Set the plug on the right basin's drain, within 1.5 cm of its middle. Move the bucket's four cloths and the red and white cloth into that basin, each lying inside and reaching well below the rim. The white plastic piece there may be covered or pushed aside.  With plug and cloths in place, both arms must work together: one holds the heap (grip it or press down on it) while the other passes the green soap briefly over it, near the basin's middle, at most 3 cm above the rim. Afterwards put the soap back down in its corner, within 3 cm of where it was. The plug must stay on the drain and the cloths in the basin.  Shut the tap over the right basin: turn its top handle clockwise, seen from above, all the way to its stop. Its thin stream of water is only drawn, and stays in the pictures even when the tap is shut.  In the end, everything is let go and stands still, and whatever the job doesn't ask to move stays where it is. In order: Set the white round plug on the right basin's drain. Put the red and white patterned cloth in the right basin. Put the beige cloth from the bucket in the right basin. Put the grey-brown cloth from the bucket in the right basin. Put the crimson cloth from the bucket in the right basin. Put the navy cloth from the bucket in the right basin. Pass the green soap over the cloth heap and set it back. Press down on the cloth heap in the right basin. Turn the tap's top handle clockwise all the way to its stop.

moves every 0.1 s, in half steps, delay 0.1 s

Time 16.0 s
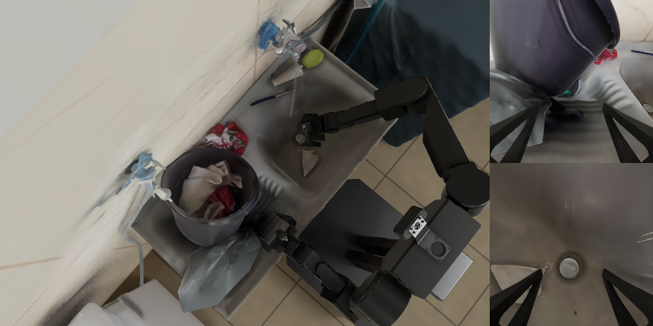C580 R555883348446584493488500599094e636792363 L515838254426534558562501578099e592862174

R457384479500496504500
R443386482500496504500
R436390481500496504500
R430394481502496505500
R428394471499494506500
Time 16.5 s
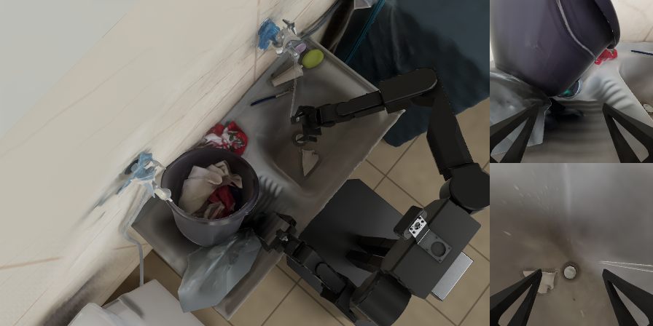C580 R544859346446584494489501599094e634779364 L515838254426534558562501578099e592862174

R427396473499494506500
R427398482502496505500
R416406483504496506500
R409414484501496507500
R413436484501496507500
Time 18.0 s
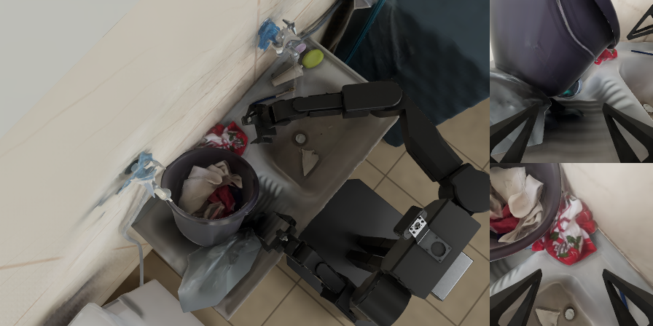C580 R498828335439578486477500597094e602769348 L515838254426534558562501578099e592862174

R475500493499498502500
R480500496
R482498497
R482498492499498502500
R481498489
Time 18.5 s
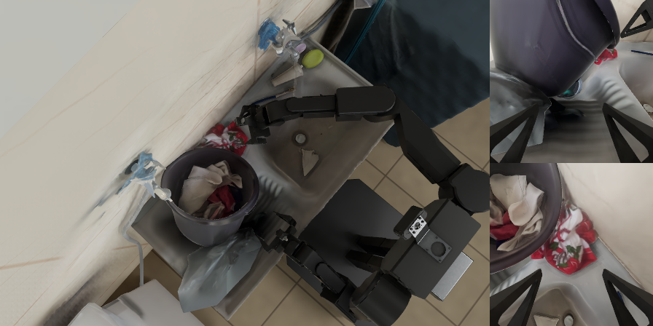C580 R494828334439578485476500597094e597769344 L515838254426534558562501578099e592862174

R482498492
R489500495
R493500495
R496500494
R497500492
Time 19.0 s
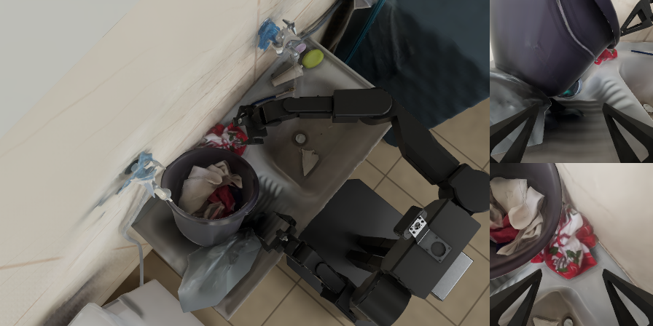C580 R491828334439577485476500597094e595769342 L515838254426534558562501578099e592862174

R498500490
R498500490
R498500490
R499500493
R500500496
hold
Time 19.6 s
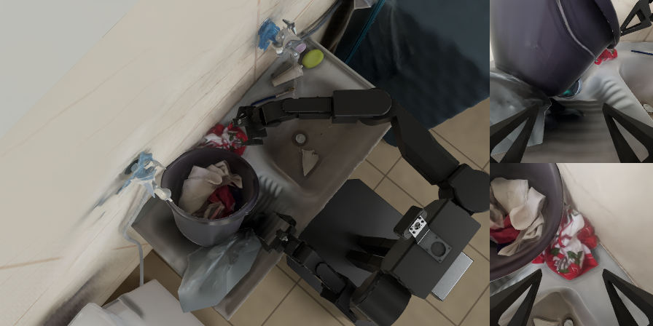C580 R491828333439577484476500597094e594770341 L515838254426534558562501578099e592862174

hold
R490528498499500502500
R485552495
R486566498
R493540506
R493526517504502500500
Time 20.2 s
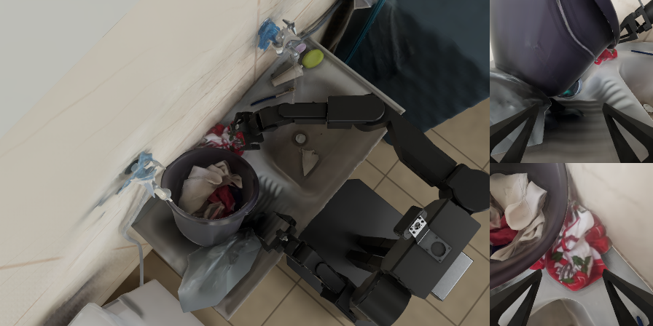C580 R488836330438576481474503597094e591775338 L515838254426534558562501578099e592862174

R492526518506502501500
R493534512505504498500
R497536503
R498526506
R499520513
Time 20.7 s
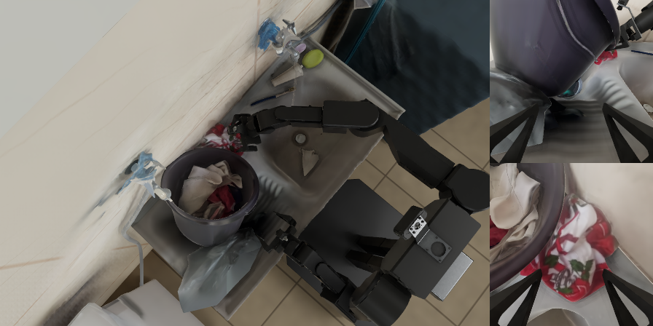C580 R486841330437576482475502597094e588778335 L515838254426534558562501578099e592862174

R499520513
R500526511
R500530509
R502530505
R505528504
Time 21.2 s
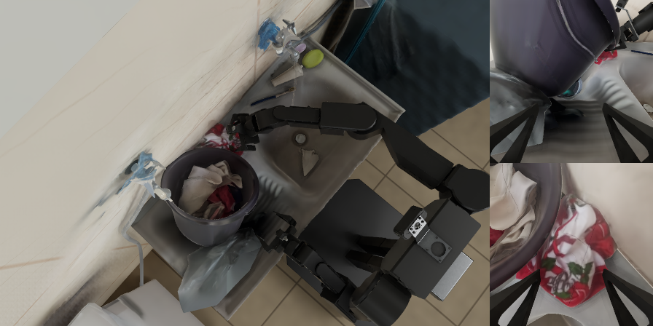C580 R484842331436575482475502597094e587779333 L515838254426534558562501578099e592862174

R507526503
R507526503
R507524503
R507524503
R507524503
R507524503
R508524501
R508524501504498495460
R508524501504498495460
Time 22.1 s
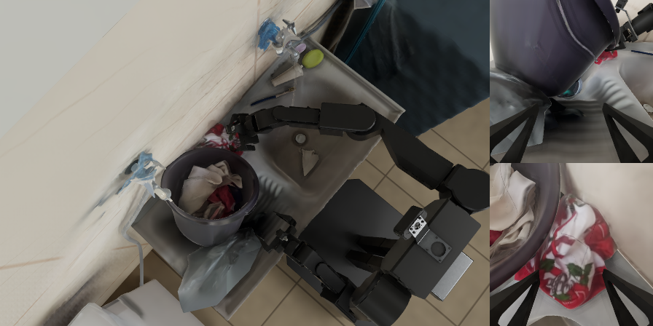C580 R484842331435574483476501597084e586779332 L515838254426534558562501578099e592862174

R510524502504500495460
R509526500504500495460
R511526500504498495460
R510526502502498494460
R511532505503500493460
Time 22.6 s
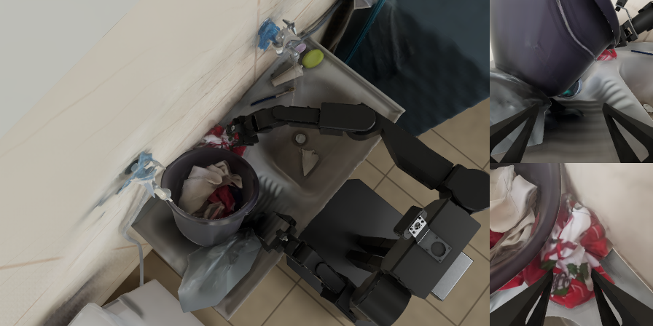C580 R484841330435574481474501596052e586779332 L515838254426534558562501578099e592862174

R513540510503504493460
R517546516505504493467e499518497
R515544515505504493470
R517544512504504491472
R517542512504502491474
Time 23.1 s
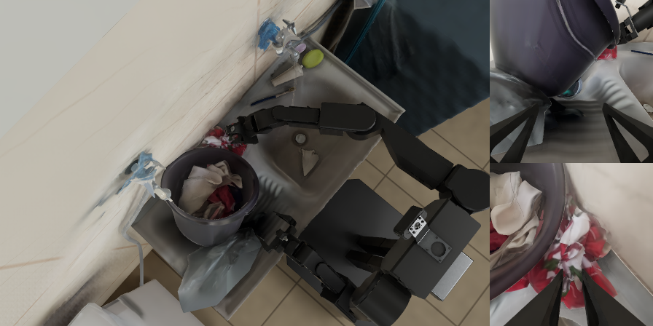C580 R483840330435573481474501596026e586778332 L515838254426534558562501578099e592862174

R518542510504502491475
R518542510504502491475
R518542510504502491490
R526514509504502491490
R537486510504502491490
R544460508502498494490
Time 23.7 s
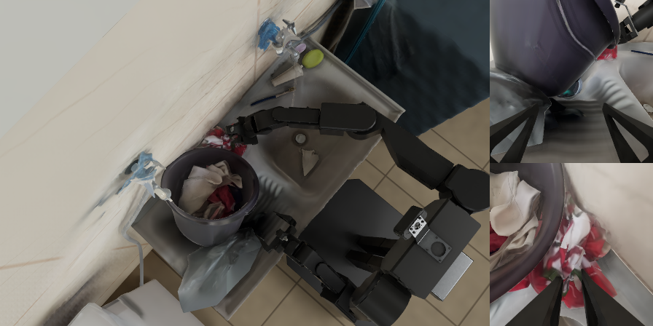C580 R485839330436575483476501597025e588776335 L515838254426534558562501578099e592862174

R533460510
R535452500502496501489
R545448496
R556434496
R540446502
